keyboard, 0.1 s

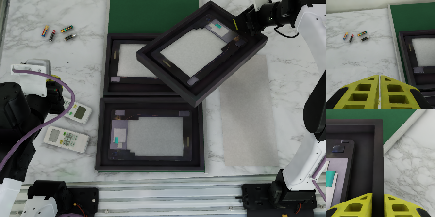R 198 716 494, -57 73 38, 71 20 68, 11. L -285 637 280, 7 50 87, 100 3 -10, 0. Camera 856, -2 95 30, 100 3 0

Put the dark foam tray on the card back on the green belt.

R> a3 f2 w5 k1 e3 x11
